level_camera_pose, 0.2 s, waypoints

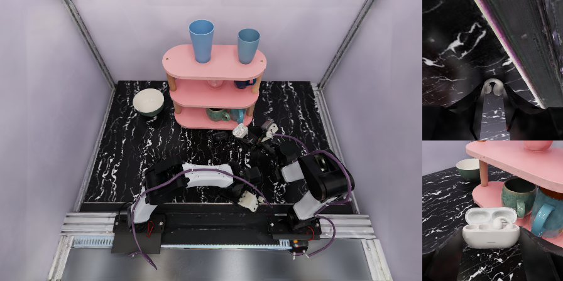R 125 805 500, -75 -13 65, 66 1 75, 68. L 54 957 290, 6 100 -5, -52 -1 -86, 26. Camera 973, -1 87 50, 100 1 0
R531701375425487565566501575068 L513739323506600495448499414026

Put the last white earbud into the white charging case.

R531701375426487566566500575028 L514738323506600495448499415019
